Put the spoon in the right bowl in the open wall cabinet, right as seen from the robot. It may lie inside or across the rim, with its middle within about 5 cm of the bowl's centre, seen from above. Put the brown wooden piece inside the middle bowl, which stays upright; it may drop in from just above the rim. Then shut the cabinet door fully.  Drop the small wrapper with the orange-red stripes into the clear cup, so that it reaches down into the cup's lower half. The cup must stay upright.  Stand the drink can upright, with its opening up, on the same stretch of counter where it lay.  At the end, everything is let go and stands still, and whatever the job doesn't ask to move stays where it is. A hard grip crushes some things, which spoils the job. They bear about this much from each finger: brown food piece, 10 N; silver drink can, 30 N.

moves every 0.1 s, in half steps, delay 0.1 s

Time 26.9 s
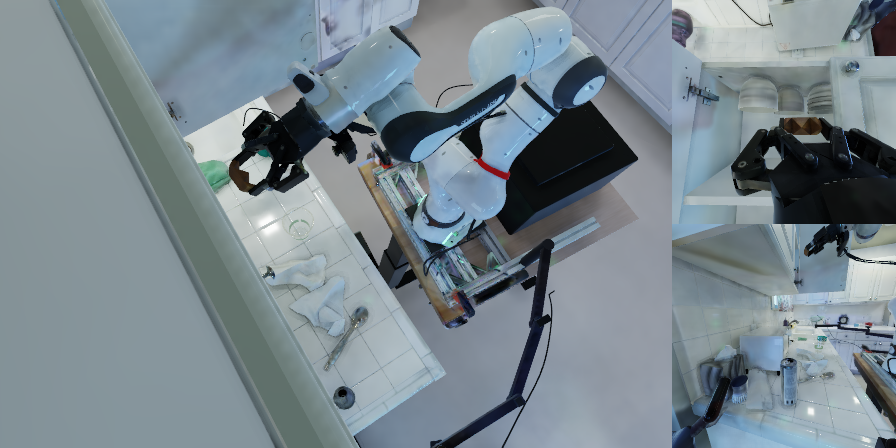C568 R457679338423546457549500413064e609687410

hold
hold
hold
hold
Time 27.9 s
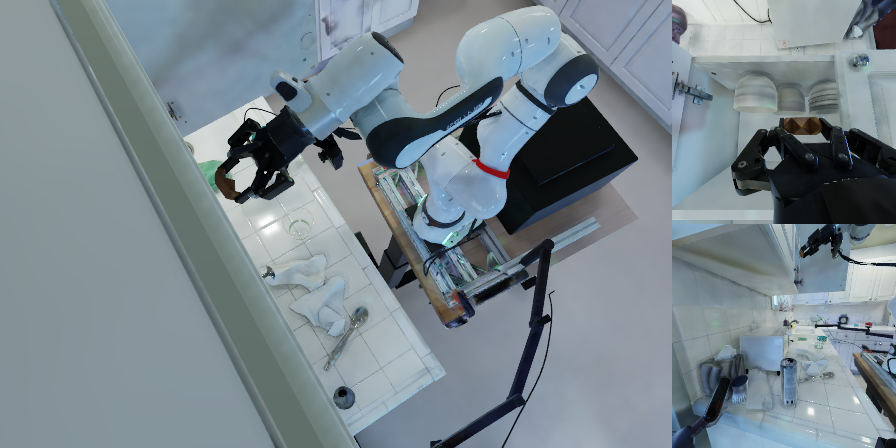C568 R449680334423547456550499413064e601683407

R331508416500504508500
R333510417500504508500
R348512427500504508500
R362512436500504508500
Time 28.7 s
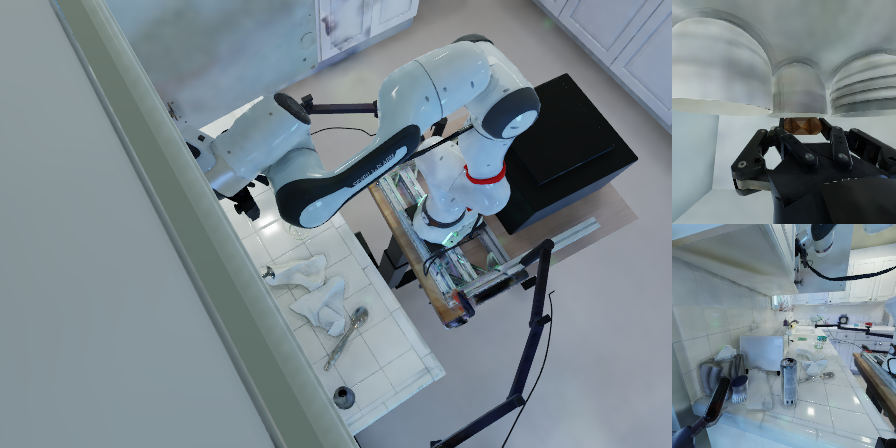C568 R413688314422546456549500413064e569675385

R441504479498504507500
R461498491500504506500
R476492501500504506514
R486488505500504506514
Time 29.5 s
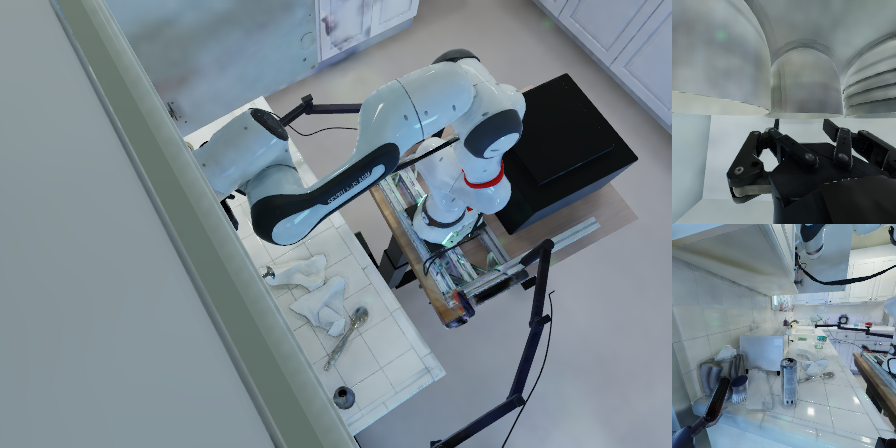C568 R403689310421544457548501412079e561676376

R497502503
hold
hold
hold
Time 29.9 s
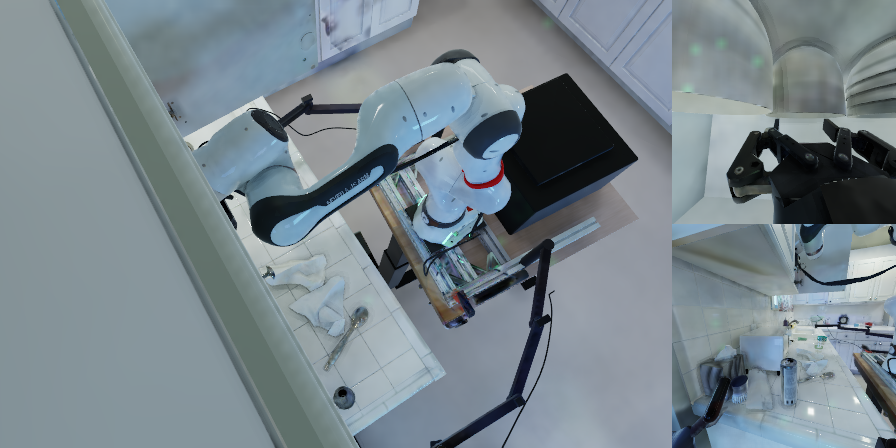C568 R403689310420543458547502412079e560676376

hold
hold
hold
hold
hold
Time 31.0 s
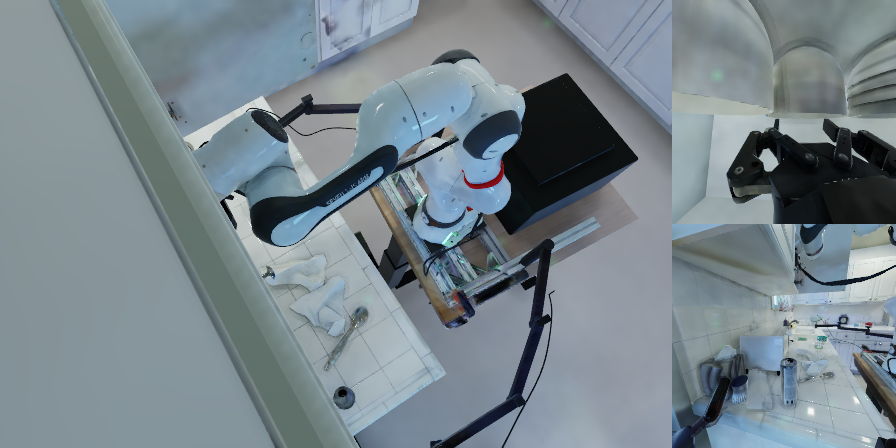C568 R403689311420543459546502411079e561676377

R597456545
R635466561
R663482570497494497500
R681504578499494496500
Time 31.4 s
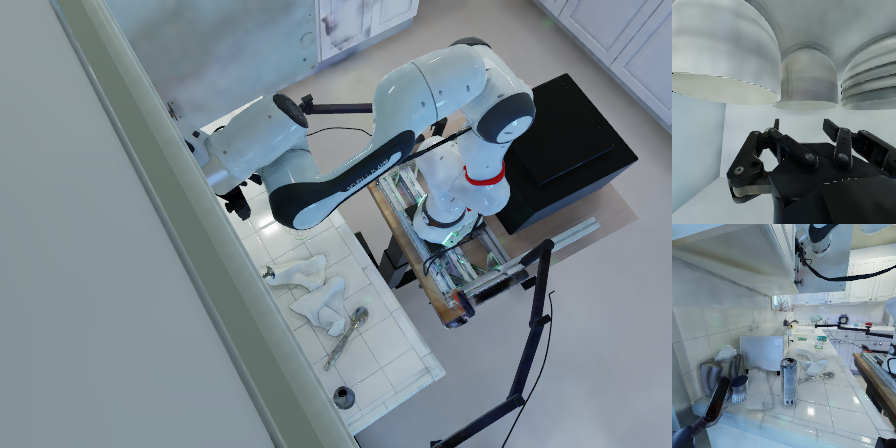C568 R412682317418542460545502411079e569675385

R690518580500494494500
R694528582502494493500
R694534582502494493500
R690548572504494493500
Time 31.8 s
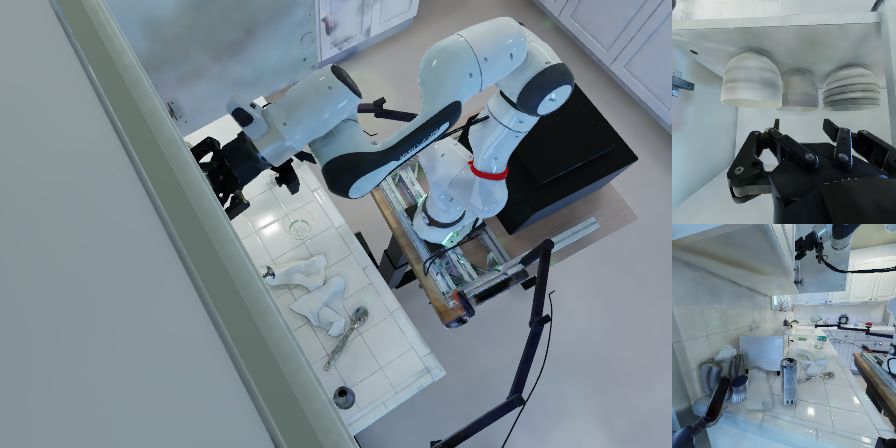C568 R434682329419542459546502411079e590678399

R684562563507494490500
R666588536513492485470
R650608516520488480470
R622630488526486475473
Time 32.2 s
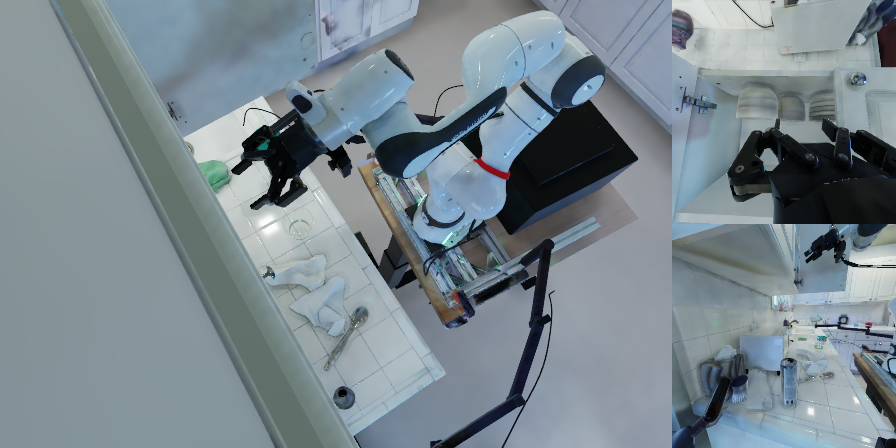C568 R455688337422546458548502412076e608687410

R598646469532484472483
R578652454534482469492
R564654446537482469500
R557652439536480468500
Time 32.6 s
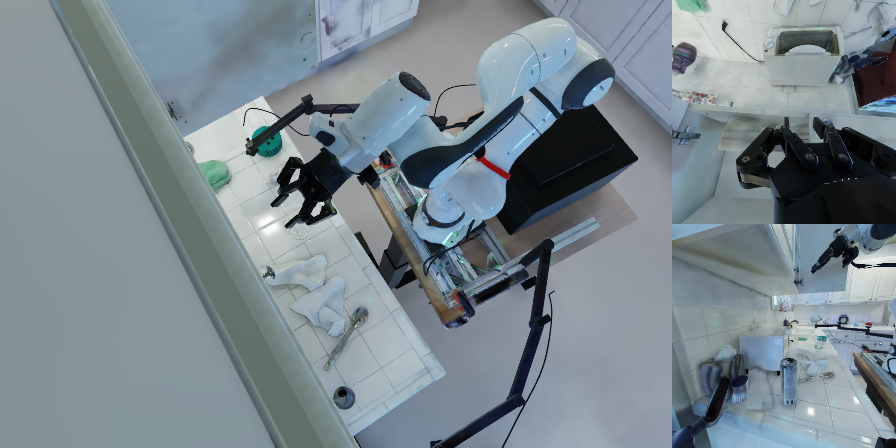C568 R472711332433563461556507417048e616693413

R553650434536478468500
R548650431534478469500
R543650430533478471500
R541650427530480471500
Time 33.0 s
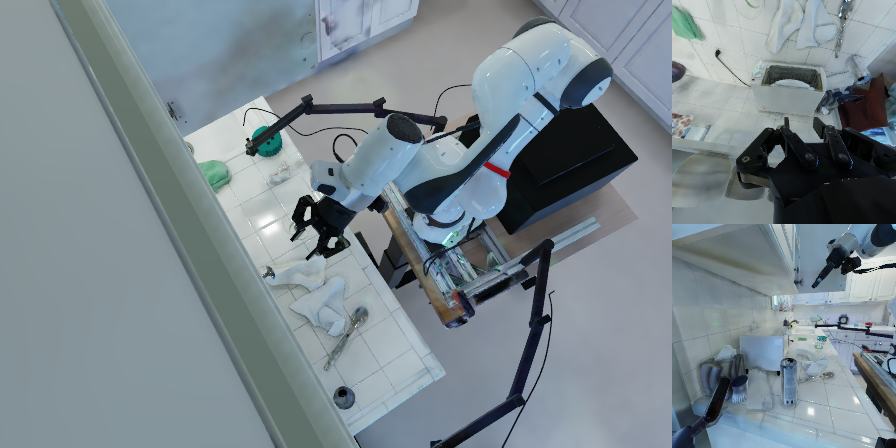C568 R480735323447579467564511424048e612689411

R539650426530482471500
R536648423526484472500
R535648418523486472500
R532648416519486473500
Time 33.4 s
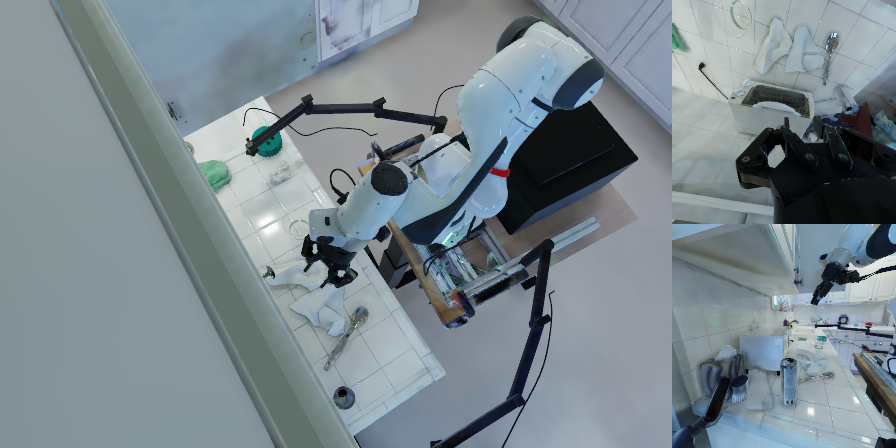C568 R486758314461589476572513432048e602682404

R530648410514488475500
R525650406510490473500
R525650403509492475500
R521650398507494476500
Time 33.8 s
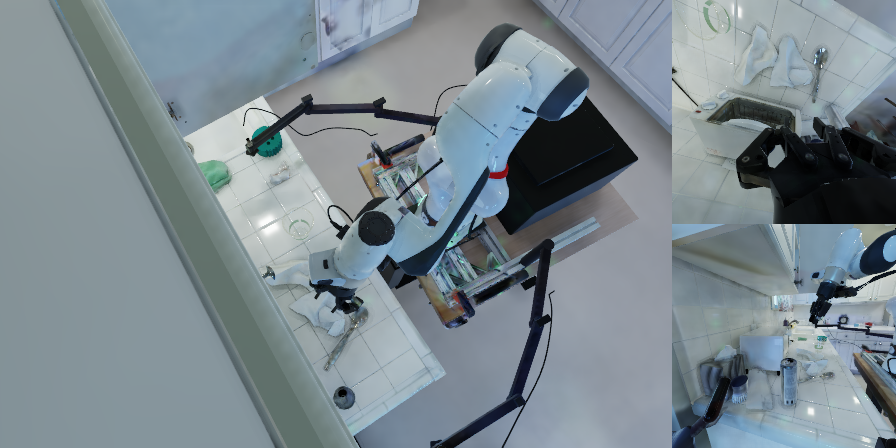C568 R492780304473595482578511438048e588677392

R518648396507494476500
R516650396507494476500
R516652396507494476500
R507646407506496480500
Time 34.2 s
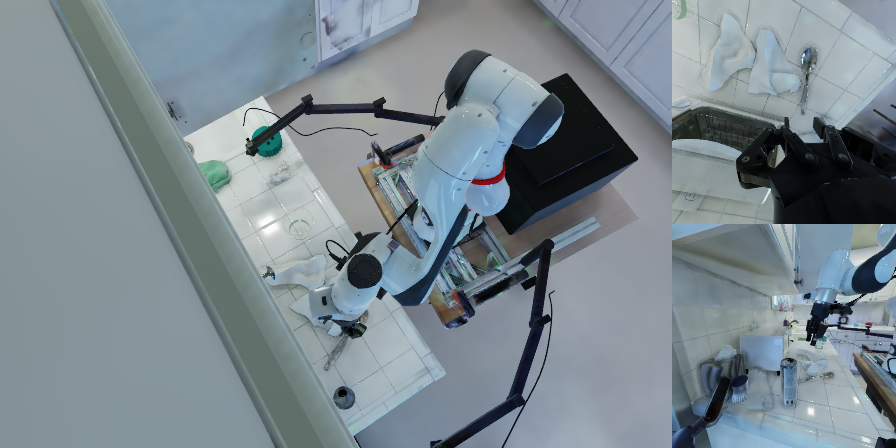C568 R497802292484598486581505442048e572675375

R500642419504496485500
R494618439502498490500
R489596455499500493500
R491558467
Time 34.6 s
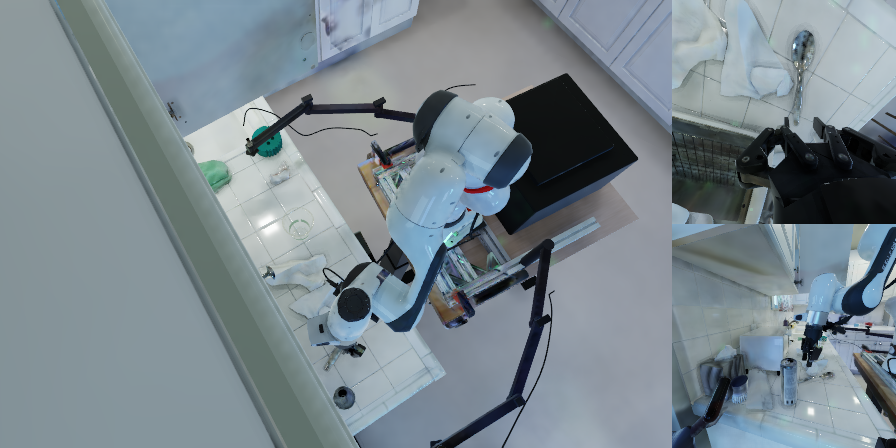C568 R498822284490599489583502444048e558680358

R493528473
R495506477
R497496480
R499494482
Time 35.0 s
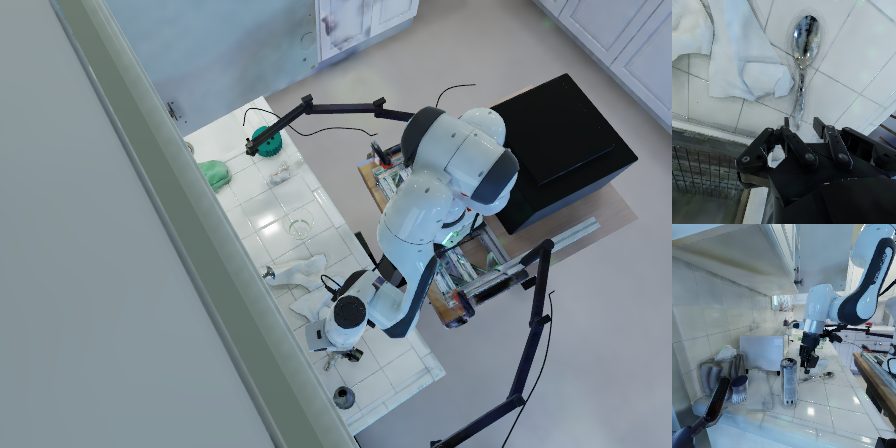C568 R497828282491599489583502444048e554683353

R499494484
R500496489
R500500494
hold
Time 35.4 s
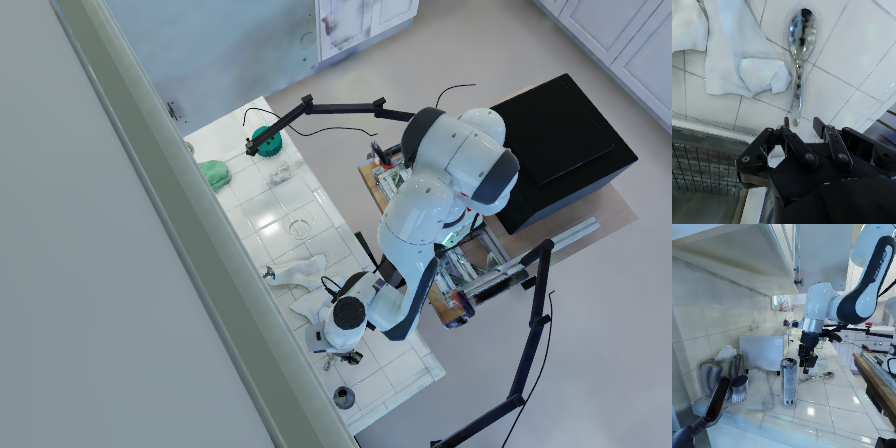C568 R497827280491599488582500442048e554683353

hold
hold
hold
hold
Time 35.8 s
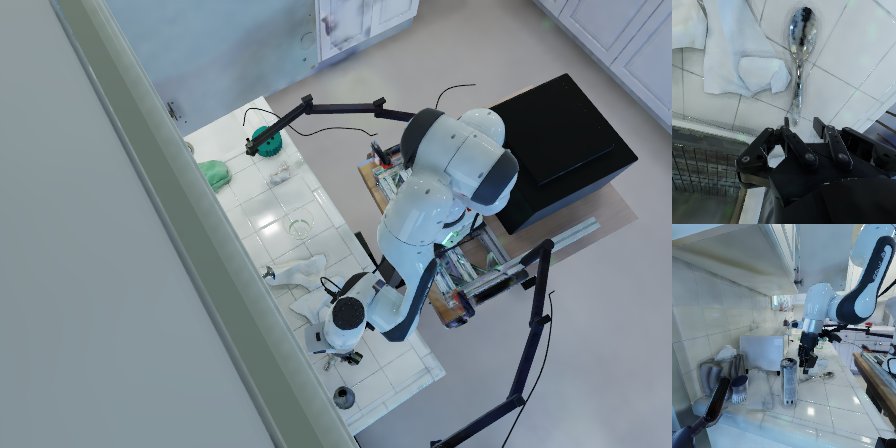C568 R497828280492599488582500443048e553683352

hold
hold
R496520499
R493542496
R490566490
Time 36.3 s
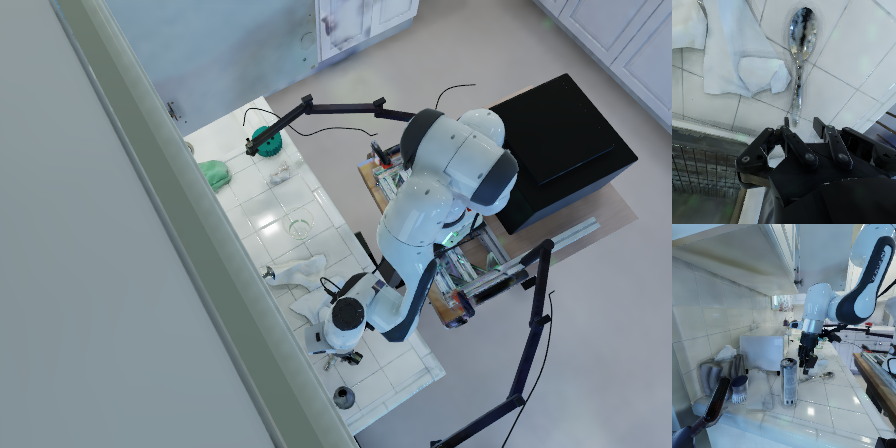C568 R497828280492599488582500443048e553684352

R485580484
R483574483
R483562486
R486538488
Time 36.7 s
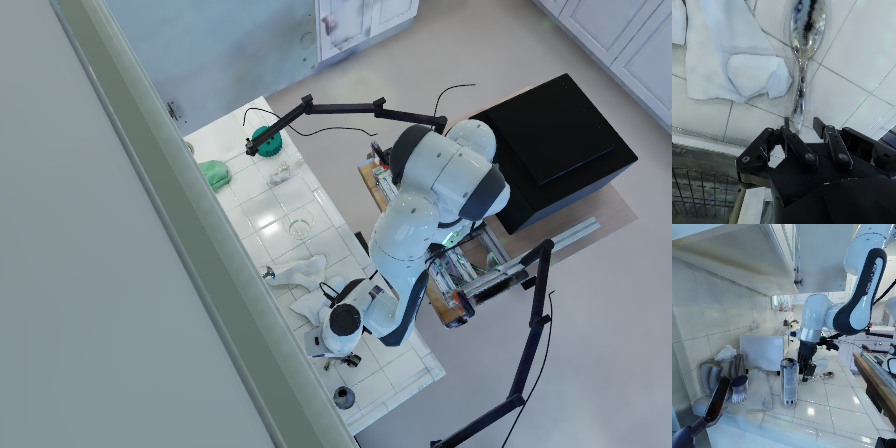C568 R497838279494599489582499443048e548688346

R487518490
R489504494
R490500496
R493500498
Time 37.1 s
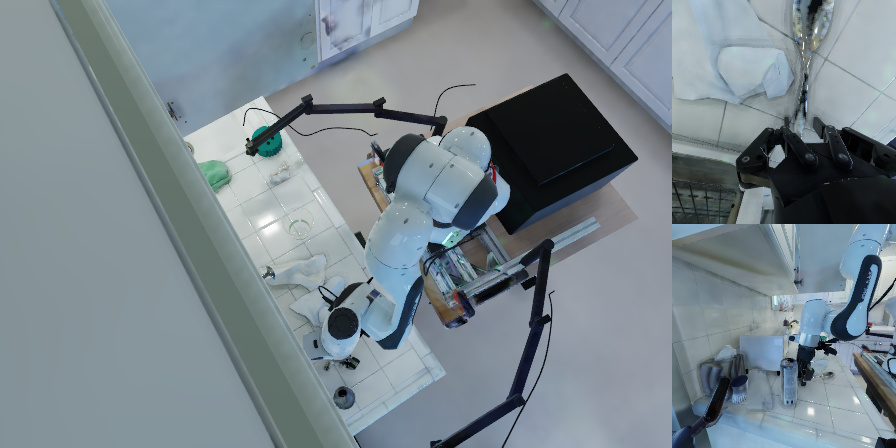C568 R496841278494599489582499443049e546691344

R493502498
R494502500
R496502501
hold
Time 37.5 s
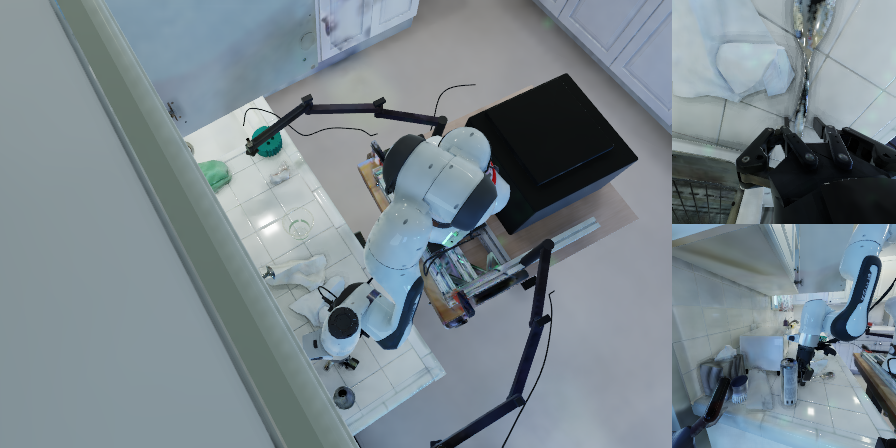C568 R495841278493599488582499443049e545691343

R499500504
R501500504
R501500504
R503500503
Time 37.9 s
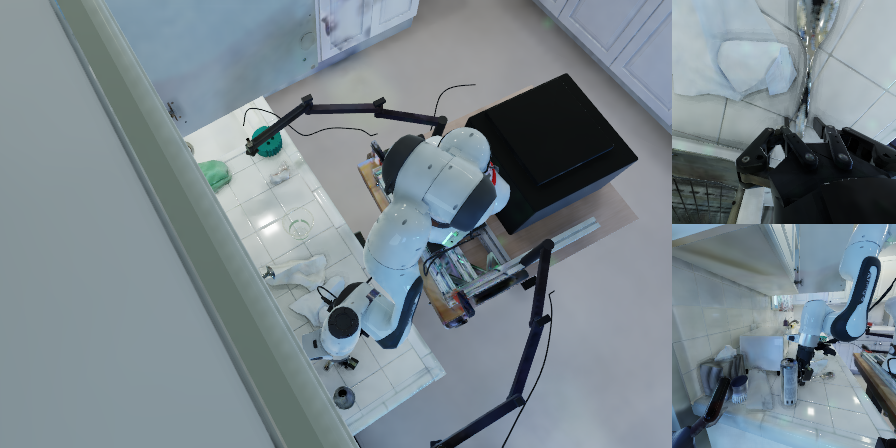C568 R495842278492599488583500444049e545691343

R503500503
R503500503
R503500503
R503500503501502499460
R503500503501502499460
R506500503501502499460
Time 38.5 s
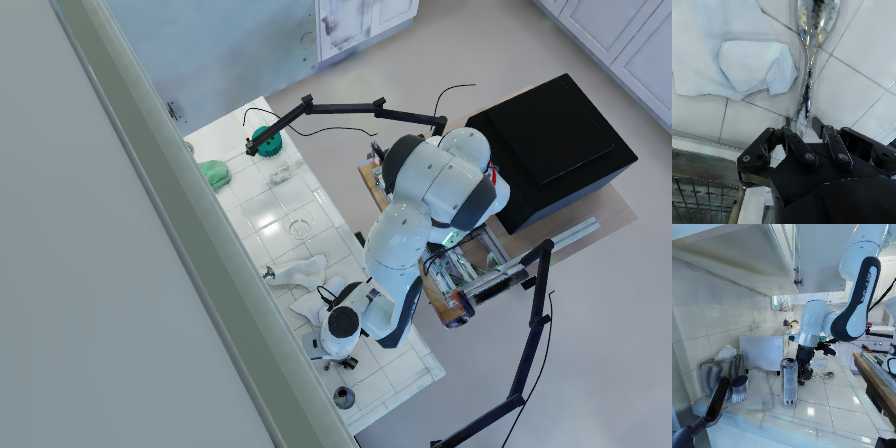C568 R494841278492599488582500443041e545691343

R511502500503500497465
R511504500503500497474
R508504500503500497483
R508504500503500497483
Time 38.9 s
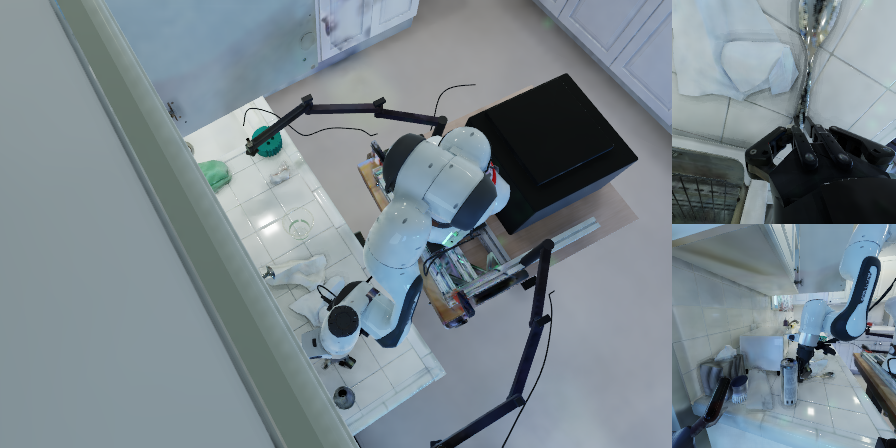C568 R494841278491599488582500443018e545691344

R508504500503500497483
R508504500
R508504500
R508504500
R508504500
R508482500
R508462500
R507420504
R503380506500498500490
R491344525497494506490
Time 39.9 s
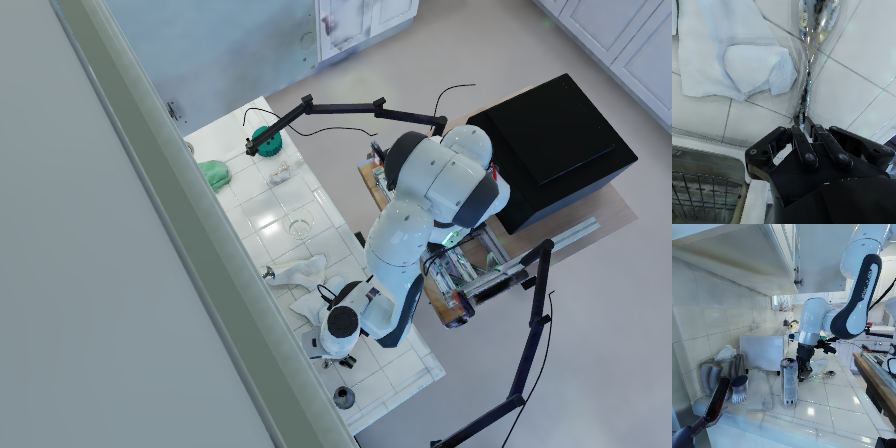C568 R494840279492599489582500443018e546690344

R482324548494490508490
R473320579493484513490
R469322600493478515490
R469326608491476517490
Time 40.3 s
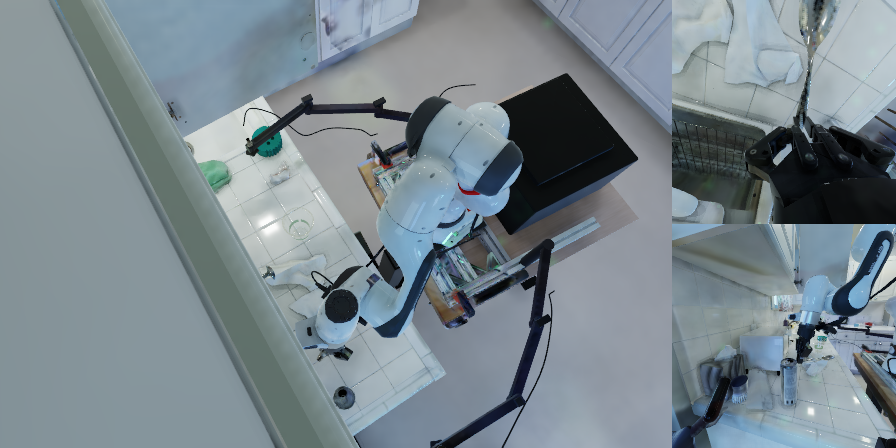C568 R490820281488598487583502444018e556681357

R470328610490476518490
R473330607490476518490
R473330604488474517490
R473330601487474518490
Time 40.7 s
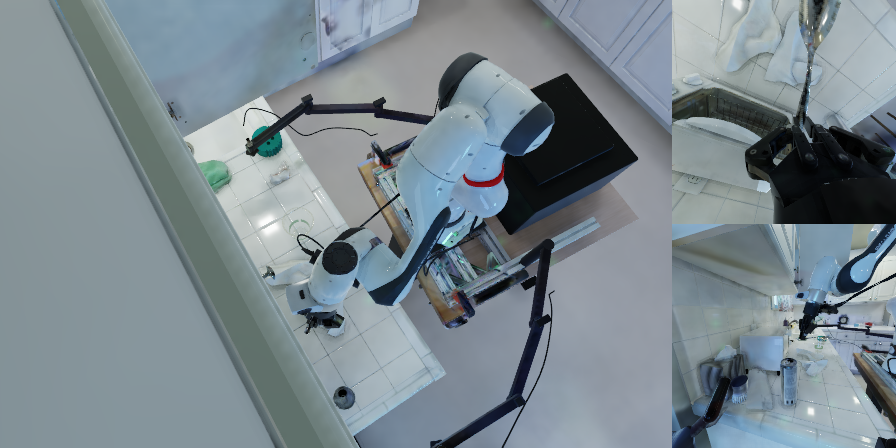C568 R482794298479596482588510453018e572675377

R472330600487474518490
R475330597488474522490
R476330593488474525490
R478328589490474530490
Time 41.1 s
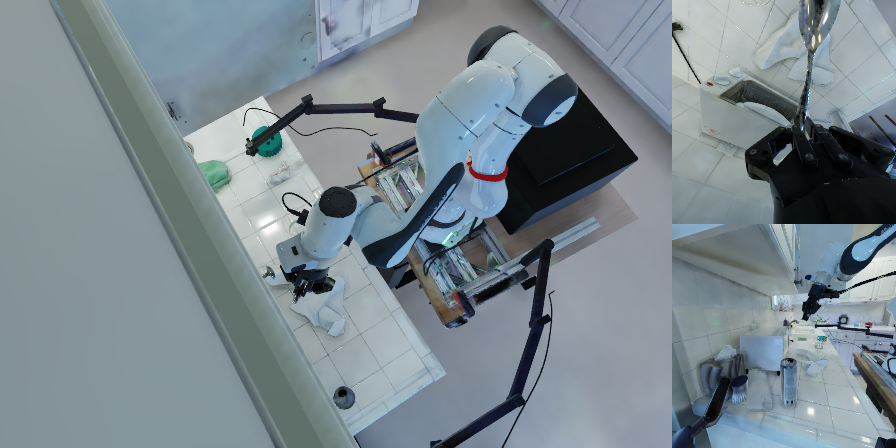C568 R475772313472593475590517461018e586676392

R479326587492476532490
R478322586495476538490
R476316582497478542490
R478314577496478548490
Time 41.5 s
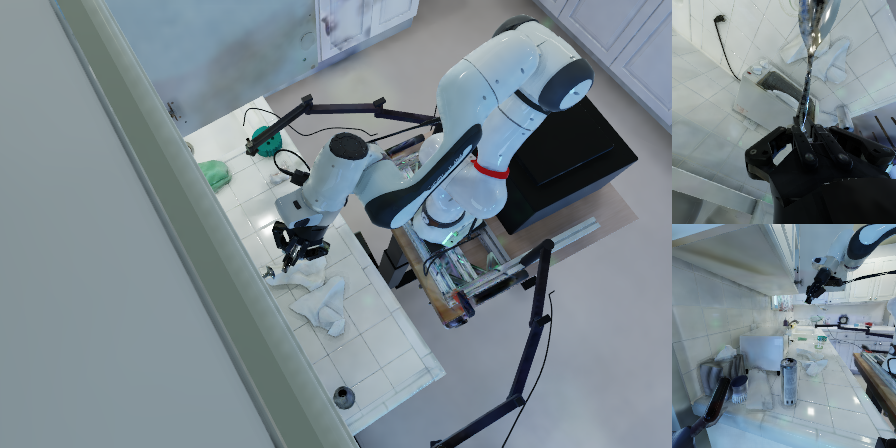C568 R470748326460586468590530467018e599681404

R479312576498480552490
R482312573499482557490
R482308570501484561490
R484306566500484566490
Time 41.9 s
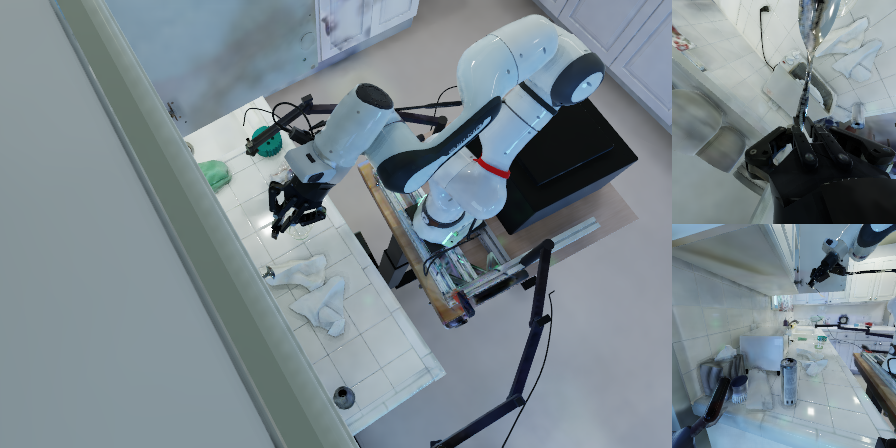C568 R466723336443573463582550473018e609688412

R484306563502486568490
R486318561502488565490
R486328558502488562490
R488358548502490551490
